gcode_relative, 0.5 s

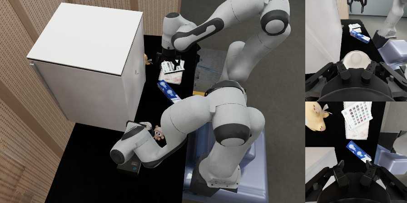R 370 -213 211, -3 22 -98, -100 -6 1, 75. L 400 175 171, -11 -75 -65, -99 7 8, 63. Camera 219 681 1317, 14 -50 -85, -97 -26 0

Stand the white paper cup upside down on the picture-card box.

T1 G91 G1 X-6.7 Y50.5 Z14.9 A7.9 B0.7 C0.0 S75.3
T2 G91 G1 X-18.9 Y-63.5 Z19.1 A-18.9 B0.8 C3.6 S62.9
